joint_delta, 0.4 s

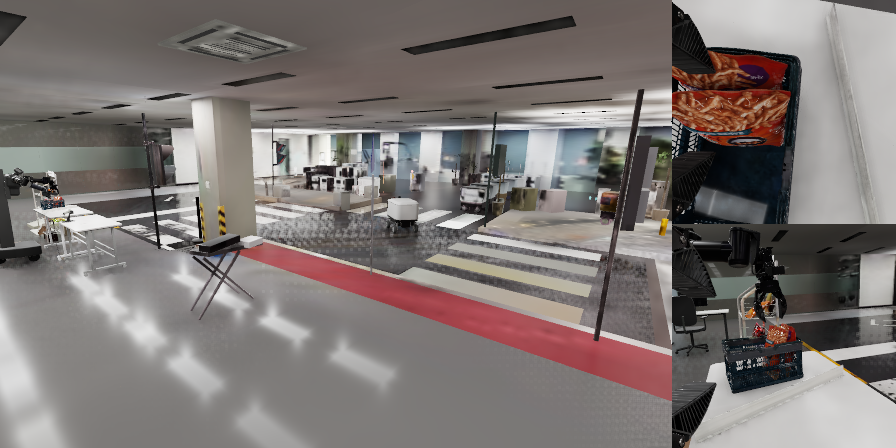R joints 48 -87 -25 -97 -135 53 35, 357 -262 321, 35 91 -22, -11 -20 -97, 76. L joints -82 52 -84 -82 -1 42 -76, 566 362 247, 10 2 -99, -98 -19 -10, 70. Camera -1186 -7449 1100, 77 60 -22, 62 -79 0

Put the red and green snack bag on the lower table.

R614127494562462412706501 L498502499503500499500501
